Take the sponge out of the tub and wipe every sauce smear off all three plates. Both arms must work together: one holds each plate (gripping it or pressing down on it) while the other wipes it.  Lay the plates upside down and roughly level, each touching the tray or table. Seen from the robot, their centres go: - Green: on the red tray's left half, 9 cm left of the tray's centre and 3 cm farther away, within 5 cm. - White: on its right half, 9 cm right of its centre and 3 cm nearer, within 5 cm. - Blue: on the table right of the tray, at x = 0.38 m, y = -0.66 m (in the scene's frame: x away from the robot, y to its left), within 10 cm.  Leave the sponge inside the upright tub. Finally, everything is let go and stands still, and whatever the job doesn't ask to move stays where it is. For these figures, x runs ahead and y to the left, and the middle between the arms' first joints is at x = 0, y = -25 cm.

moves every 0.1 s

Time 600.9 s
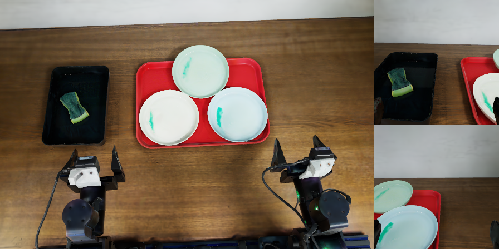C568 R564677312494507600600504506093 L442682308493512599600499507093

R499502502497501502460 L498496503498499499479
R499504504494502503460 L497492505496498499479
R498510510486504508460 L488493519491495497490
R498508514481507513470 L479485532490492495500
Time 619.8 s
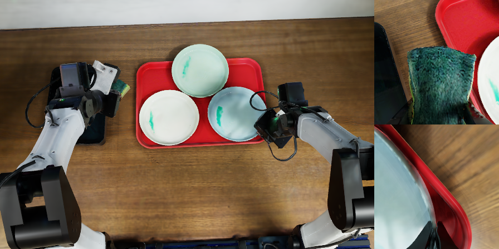C568 R552721332475595521569532435004 L449698352525580554593497462036

L573478499506528499490
L573481497505528499490
L573485497504528499490
L573493497503527499490
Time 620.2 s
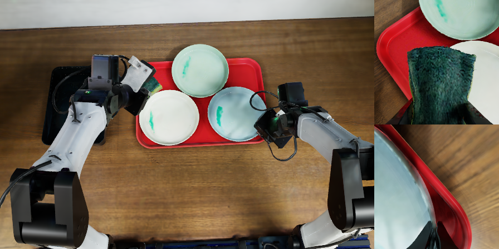C568 R552721332475595521569532435004 L472692352540578548578499437036

L573501495501527499490
L572505493500527499490
L572504494500527499490
L572504494501528498490
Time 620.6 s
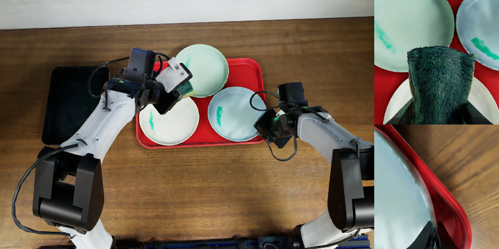C568 R552721332475595521569532435004 L495695352552578535557499418036

L572505493501528498490
L572508492501528498490
L572509492501528498490
L562510492501525498490
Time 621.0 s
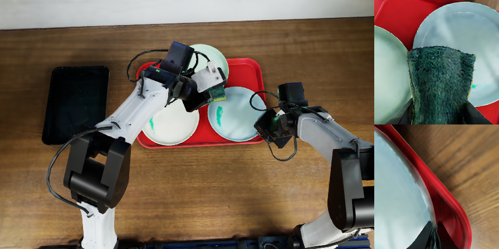C568 R552721332475595521569532435004 L514698351559578521535498406036

L552511492501522498490
L534510493500516498490
L521509494500512498490
L512505493500508498490
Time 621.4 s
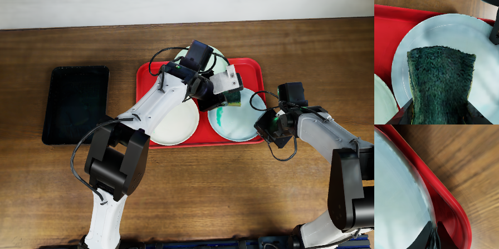C568 R552721332475595521569532435004 L526702350561578510518498402036

L509501494500505498490
L508499494500504498490
L508499494499503498490
L507499494499503498490
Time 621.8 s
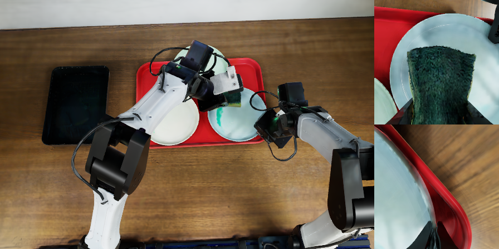C568 R552721332475595521569532435004 L526703350562578509516499401036

L507499494
L507499495
L505500496
L503500498
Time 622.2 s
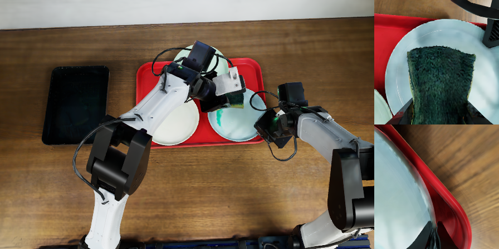C568 R552721332475595521569532435004 L528702349563577507514498401036

hold
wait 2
L502504500
L506508500
L511522500501499498490
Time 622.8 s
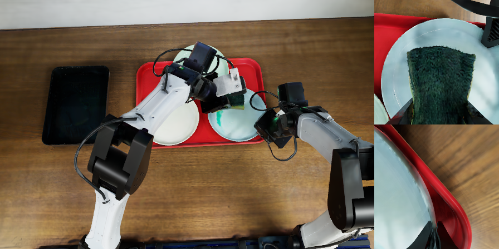C568 R552721332475595521569532435004 L530703349564576507513499401036

L515533500501499497490
L508539494497498499490
L500544489493498501490
L495540491494498502490
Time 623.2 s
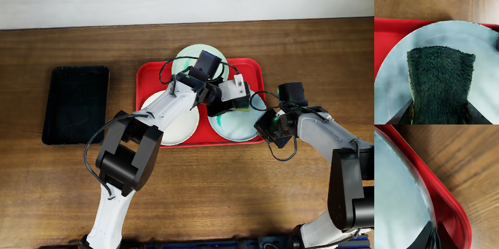C568 R552721332475595521569532435004 L534711350566574509512502401036

L494535493496498501490
L494530494496498501490
L494528493496498501490
L494522493496498501490
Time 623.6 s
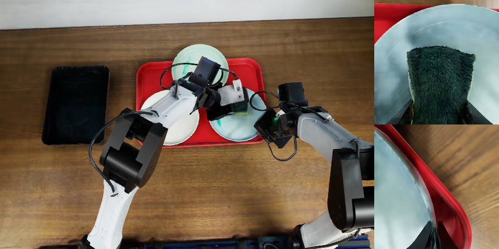C568 R552721332475595521569532435004 L534718350567574509512501401036

L494517493496498501490
L497513500496498501490
L499512507496498501490
L495510496497498501490
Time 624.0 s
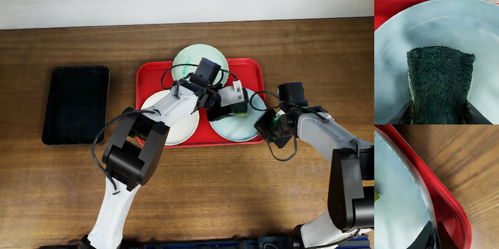C568 R552721332475595521569532435004 L535720350567574507511499401036

L489507484499497501490
L493509472498497502490
L499508463496497503490
L497509480495497504490
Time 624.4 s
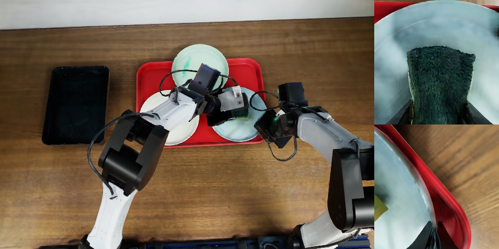C568 R553721332476595521570532436004 L535720346568573509511502401036

L492509498495497504490
L493507512496497503490
L500505522498497502490
L497496511499497502490
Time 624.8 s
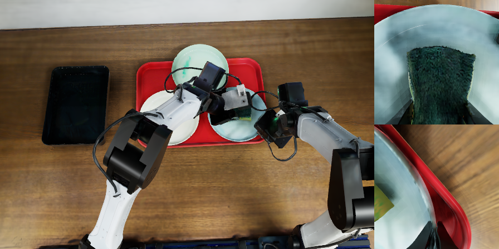C568 R553721332476595521570532436004 L537720346567574506511498401036

L489488495500497501490
L485490488500497501490
L483492484500497501490
L487501491501497501490
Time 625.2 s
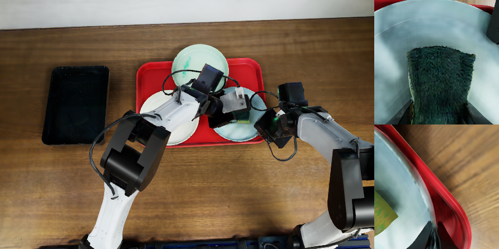C568 R553721332476595521570532436004 L535720344566575505511497401036

L489508495501497501490
L494508491501497501490
L497507485500497501490
L490506498499496502490
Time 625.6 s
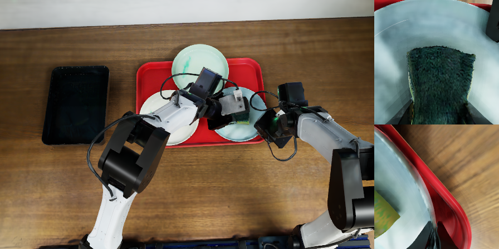C568 R553721332476595521569532436004 L535721344568573508511500401036

L485506510497497503490
L492506519497497503490
L501506528499497502490
L501506514501497502490
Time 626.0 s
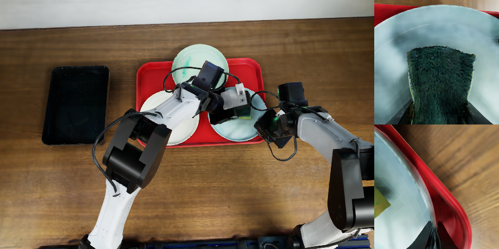C568 R552721332475595521569532435004 L537720348568573506511498401036

L496505493500497502490
L493494489499497503490
L491482491499497503490
L485460492499494503490
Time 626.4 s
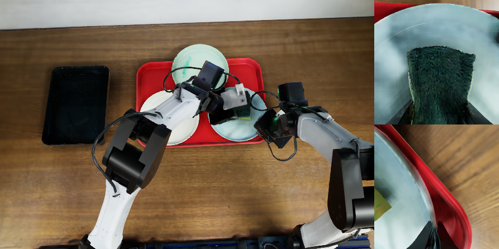C568 R552721332475595521569532435004 L536720347567574505511497401036

L481440496501490502490
L467430498503486501490
L453433499503482500490
L438453496501480501490
